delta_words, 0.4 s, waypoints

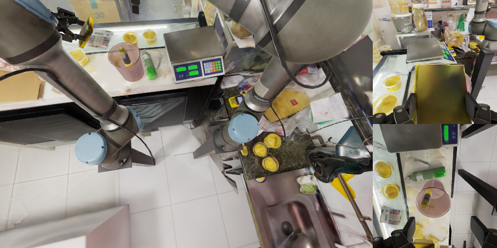R -162 357 570, -20 98 -4, 19 -1 -98, 88. L -420 494 587, 89 44 11, 10 3 -99, 77. Camera 751, 7 95 31, 100 -8 0

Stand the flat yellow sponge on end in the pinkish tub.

R left 13 near 2 close 1 L right 63 up 78 near 15 tipaway 3 ccw 3 tipright 29 close 40
